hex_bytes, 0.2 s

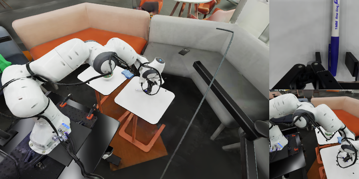R 117 926 767, -17 98 3, 16 0 99, 44. Camera 939, 0 76 64, 100 0 0

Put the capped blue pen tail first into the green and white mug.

7FE80C8047F080A80088E
